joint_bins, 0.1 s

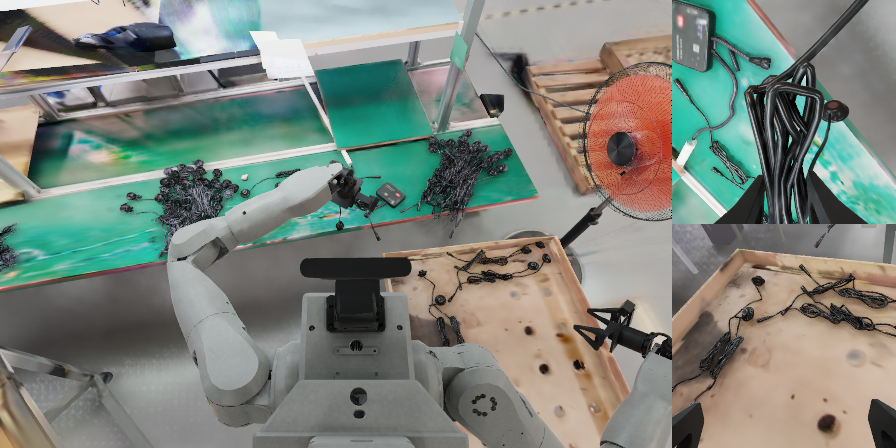R joints 47 -39 -57 85 -28 -14 91, 216 -686 155, 59 65 -49, 59 -76 -29, 89. L joints 67 34 -72 -102 -23 31 83, 592 -4 246, 25 -16 -96, -81 51 -29, 24. Camera -94 17 1286, 50 2 -87, 0 -100 -3

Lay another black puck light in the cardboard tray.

128 128 128 128 128 128 128 253 127 123 125 123 127 128 128 0
